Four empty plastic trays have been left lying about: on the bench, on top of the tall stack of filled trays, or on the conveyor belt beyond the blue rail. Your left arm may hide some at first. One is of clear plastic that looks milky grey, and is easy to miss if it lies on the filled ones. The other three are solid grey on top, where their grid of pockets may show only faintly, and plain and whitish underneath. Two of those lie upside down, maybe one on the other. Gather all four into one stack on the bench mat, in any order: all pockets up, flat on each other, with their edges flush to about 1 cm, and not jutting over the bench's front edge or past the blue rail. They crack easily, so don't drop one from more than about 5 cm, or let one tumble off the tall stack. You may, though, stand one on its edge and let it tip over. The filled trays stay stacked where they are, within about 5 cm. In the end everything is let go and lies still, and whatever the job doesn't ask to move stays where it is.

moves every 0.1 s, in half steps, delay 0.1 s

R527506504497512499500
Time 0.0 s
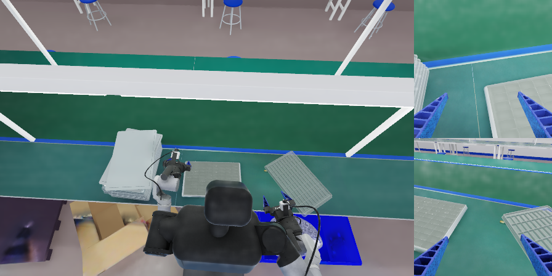C558 R588787337479526594597495523104e596729215 L454793392514560579598502481103e439786286

R558514510492524497500
R595512512490534497460
R624506514490542497460
R639508514489546500460
R641508515489546504460
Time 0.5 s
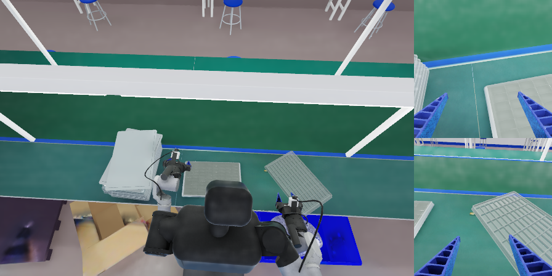C558 R614791339510535593599495491058e598733218 L454793392514560579598502481103e439786286

R638522523485550510466
R630532530482554514483
R591548539478554520500
R560562543474552525500
R520572546471548529500
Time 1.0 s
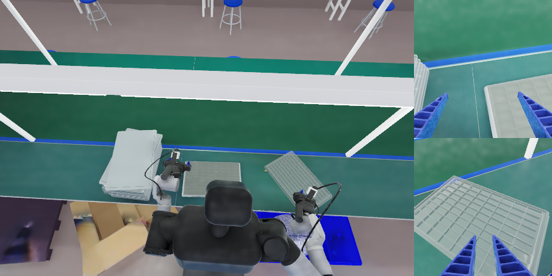C558 R643803346544557569583503444025e609745236 L454793392514560579598502481103e439786286

R503574546471546529500
R483576543469542531500
R479578539465542531500
R485554527475530523500
R492532518485520517500
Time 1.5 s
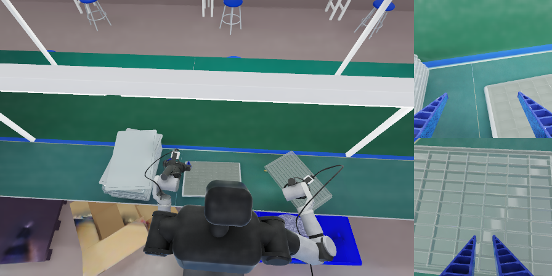C558 R640822355545584532556502417025e617757268 L454793392514560579598502481103e439786286

R499518503490512508500
R499504503
hold
hold
hold
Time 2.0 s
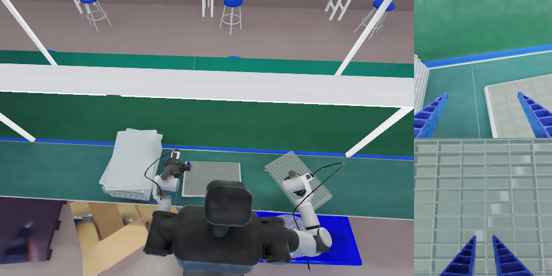C558 R640824355543587526551500414025e616759275 L454793392514560579598502481103e439786286

R500514496
R501526491500504500500
R501530491
R500528496
R501520497
R501514497
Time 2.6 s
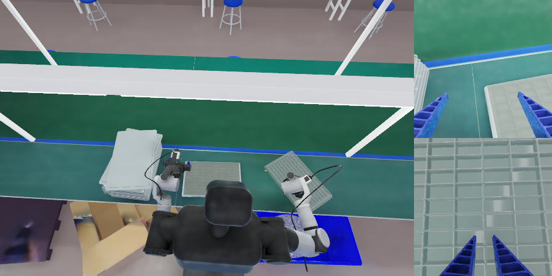C558 R640830354543587525550500413025e615760274 L454793392514560579598502481103e439786286

R502508499500500500475
R502506499500500500475
R499502496498500501488
hold
R499488496
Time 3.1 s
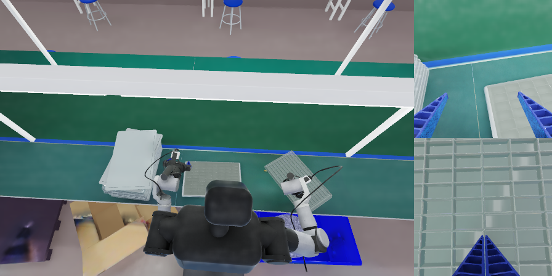C558 R640830354543586525550500413003e615760274 L454793392514560579598502481103e439786286

R499476496
R496458501
R493446503
R495464504
R498486507
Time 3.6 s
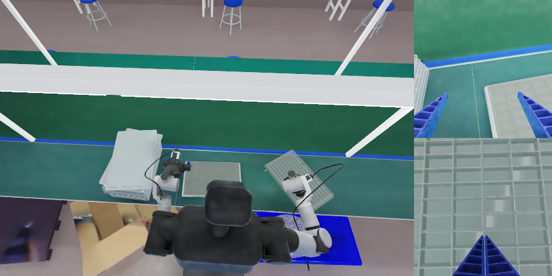C558 R639822354543587524550500413003e616758275 L454793392514560579598502481103e439786286

hold
hold
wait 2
R474496506500494500497 L494496496503498514500
R446494511499488503498 L486492493506496526500
R406488529497480503497 L484482487508496542460e465492499
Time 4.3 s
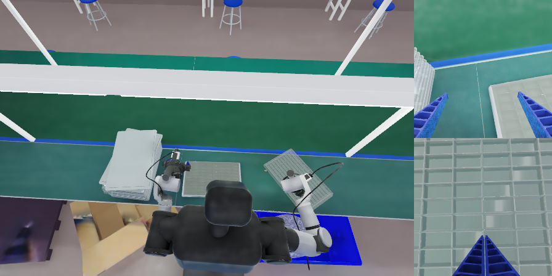C558 R634821355542587526553500415003e616759277 L452792392507559580598511483103e438786286

R378484540495476504497 L474474484510492558460e453490506
R366478548498474505497 L474468484512492564461
R370476547500474504498e485500570 L478468487511490560479
R370476547499476503497e481494578 L474468482511488560491
R371476542499476503497 L470468478509488561500e486496508
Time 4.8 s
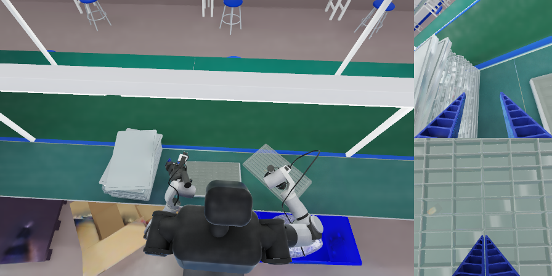C558 R602816365533590530569499428003e610761292 L442783388467542584577564499050e433785286

R364478543500476504497 L464472463505486562500e485496495
R366478538499476503498 L460472453505484562500
R367482533501476502497e454488580 L452484427500480560500
R367484527501476502497e455480576 L444490406497478559500
R365488519501474502497 L441504390489476554500e500496403
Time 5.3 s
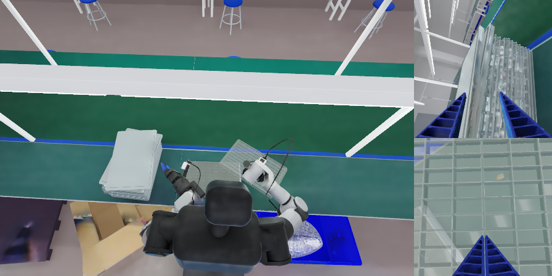C558 R566812374523591536583501444003e598762311 L429775372436510576530595512050e430784280

R362494509501474502498 L440516382480476549500e510492384
R365502495503472501498 L455522419479480534500
R367506486504470499497 L471518460481488523500
R373520466504466499497e444494533 L488506485492494512500e521500470
R377528456506464498498e449496524 L494502496e527500470
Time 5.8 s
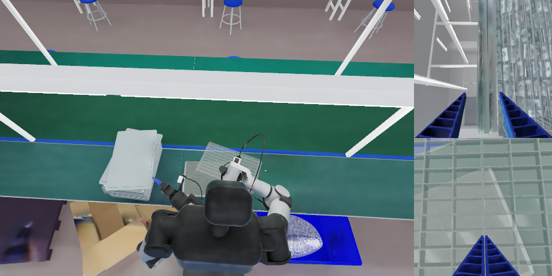C558 R531813372512590543595503468003e582763321 L419777354425499566500600501050e430783265

R404546441509456494497 L497504497
R425560435512448493498
R465552456504468494498
R488532481499490498498e501494504
R501516502e504486511
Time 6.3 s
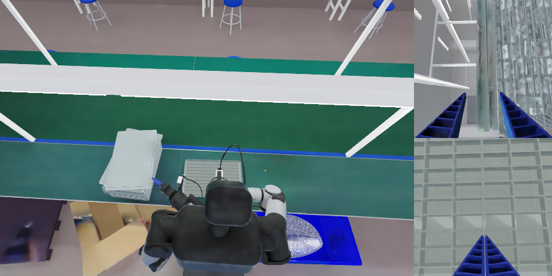C558 R515824361501587550600501497003e577764322 L419778354424500565500600500050e433783261

R503512501 Le511500489
R501506502500500500514 Le511500489
R501504502500500500510
R501502502500502500506
Re502490510
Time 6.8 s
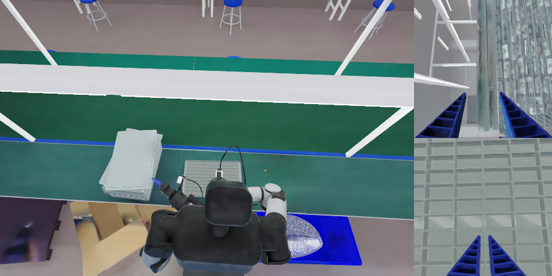C558 R515825361501587550600500497013e578763323 L419778354424500565500600501050e434783261

Re502488510
hold
hold
hold
hold
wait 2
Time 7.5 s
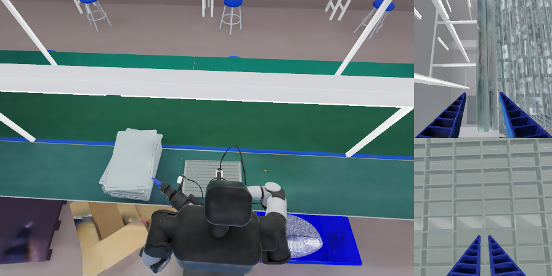C558 R515825361502587550600500496013e578761324 L419778354424500565500600501050e434783260

hold
R502488499 L495500504
R500474500 L491500510
R531446503492492501500 L483500517
R563426503483484500500e575428522 L478498521
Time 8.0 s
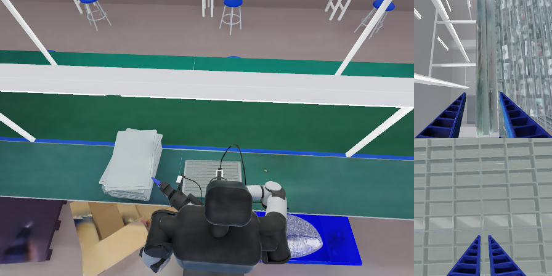C558 R518821360501589546600500499013e583757325 L417778356424500565500600500050e433783261

R596426514485486500500e602414507 L475498523
R607438516487488501500 L475498523
R621450512489490500500 L481498516
R620452511489490500500 L487498511498500501500
R621454508487490499500 L494498507498500501460
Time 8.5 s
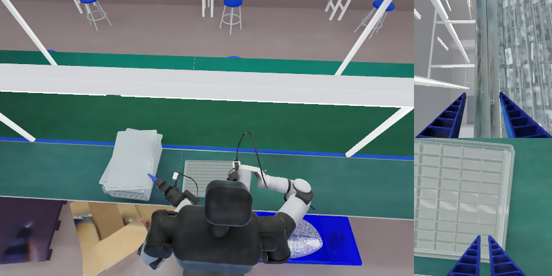C558 R547806362497595532599500511013e606739320 L412778360424500565500600500050e431783264

R623452512489492500500 L497496503500500500460
R592464511493496498500 L501498502500502500464
R561476508493498498500 L501500502500502500482
R525490503 L501492502500500500482
R510496505 L502484499500500500482
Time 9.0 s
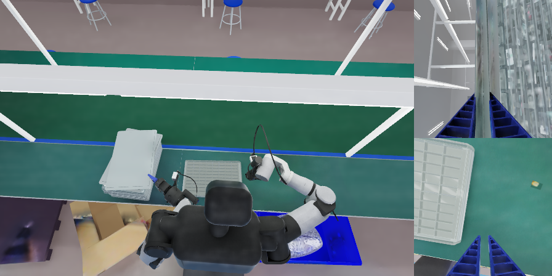C558 R568798364496597525599500516013e619727310 L411778361424500565500600500018e430783264

L502472499
L500462500
L500474500
L500490500
hold
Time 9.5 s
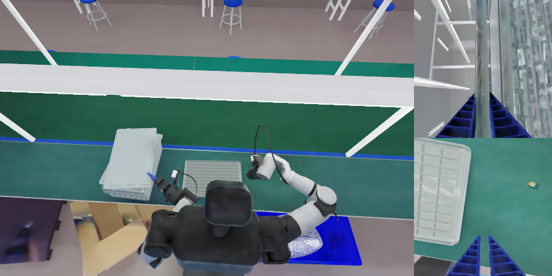C558 R568798364496597525599500516013e619726310 L412772361424500565500600500018e429782264

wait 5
L508484503510510498490
L514470509518520497490
L530456516530532495490
L540446521542542492490
L543448517545546489490
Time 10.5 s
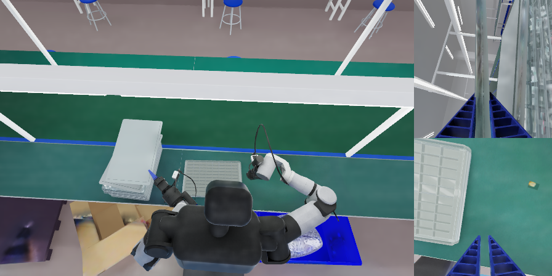C558 R568798364496597525599500516013e619726310 L417763364440486579507597523018e421778262

L544454513542546486490
L544462508540546482490
L543468507539544480490
L542478503536544477490
L542480498535544475490
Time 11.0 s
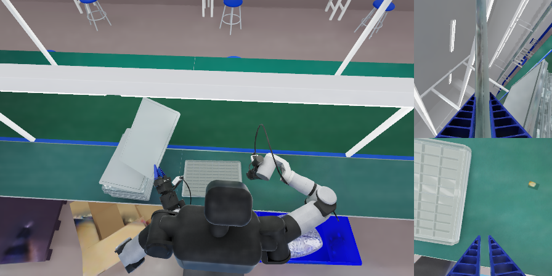C558 R568798364496597525599500516013e619726310 L429752366470460587541577549018e406768262

L542486496533546474490
L541490495532546472490
L542496492527546470490
L543500489524548469490
L542504488522548468490
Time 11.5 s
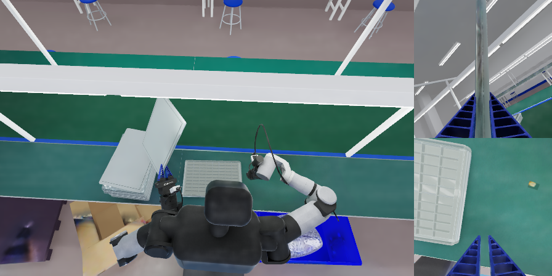C558 R568798364496597525599500516013e619726310 L440748364493440580580544540018e401765269

L542510488519548467490
L542514486512550465490
L543518483510552466490
L544524481506552465490
L545530482501552465490
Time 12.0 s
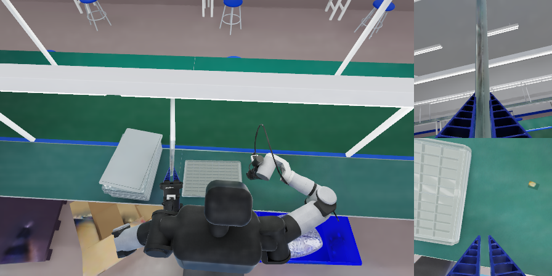C558 R568798364496597525599500516013e619726310 L451751360507431572600510500018e400766276

L544534481495554465490
L544538481491554467490
L543544479485552467490
L543548479481550469490
L544552476477550468490
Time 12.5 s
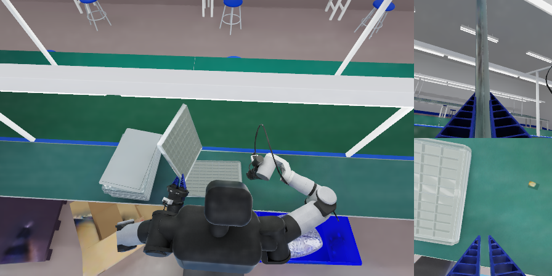C558 R568798364496597525599500516013e619726310 L463761354520433572585475453018e401767281

L544556476473548470490
L544560476467546470490
L544562476463546472490
L542566477459542473490
L542570477456540475490
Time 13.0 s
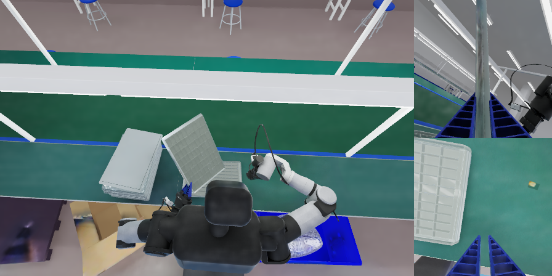C558 R568798364496597525599500516013e619726310 L475776348534449579547437438018e401767283

L542572475454536475490
L540572476452534476490
L541574473448530477490
L541574473444528479490
R472500500503498501500 L541574473442524478490
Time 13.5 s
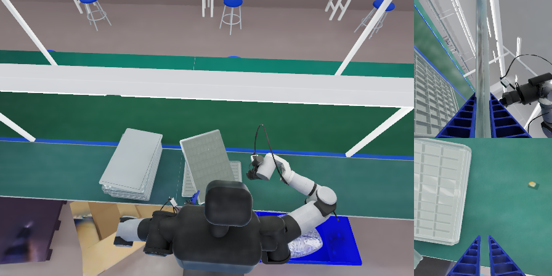C558 R568798364496597525599500516013e617727312 L486795341551478583513406467018e400766285

R442498501 L540574476443520480490
R402494498 L532556479458516486490
R374492498 L520536486473510491490
R362490499 L509518494485504495490
R367490501 L501504497
